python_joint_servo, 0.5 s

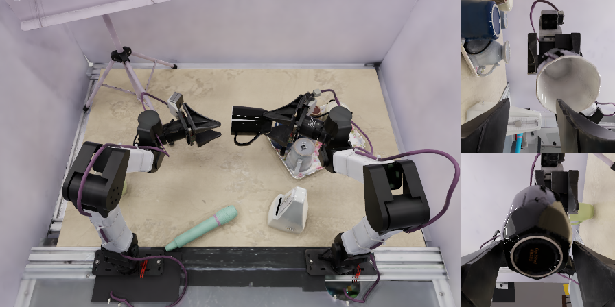R joints 9 92 40 51 -56 90, 341 -90 225, 43 90 -1, -2 0 -100, 72. L joints -13 102 41 59 52 -90, 349 57 183, 40 -92 -3, 3 -2 100, 46. Camera -152 18 966, 47 -1 -88, 0 -100 0
right.servo_j([0.156, 1.602, 0.699, 0.893, -0.978, 1.570])
right.gripper.move(0.072)
left.servo_j([-0.235, 1.789, 0.717, 1.036, 0.910, -1.564])
left.gripper.move(0.046)

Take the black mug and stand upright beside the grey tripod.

right.servo_j([0.156, 1.602, 0.699, 0.889, -0.978, 1.570])
right.gripper.move(0.031)
left.servo_j([-0.399, 1.829, 0.817, 0.985, 0.737, -1.568])
left.gripper.move(0.047)
